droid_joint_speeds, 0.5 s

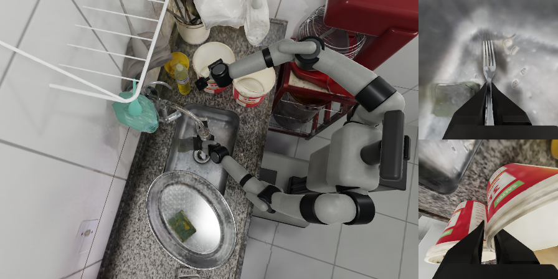R joints -82 29 -83 -65 26 76 -59, 476 -289 146, -13 -23 -96, 65 -76 9, 17. L joints -20 -2 -37 -62 -21 27 -33, 538 -78 -110, 34 -49 -80, -92 -37 -16, 9. Camera 401 246 1197, 7 -24 -97, -97 -22 -1

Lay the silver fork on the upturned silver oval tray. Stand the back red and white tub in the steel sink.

[-0.01, 0.00, 0.00, 0.00, 0.00, 0.00, 0.00, 1.00, 0.00, 0.00, 0.00, 0.00, 0.00, -0.01, 0.01, 1.00]
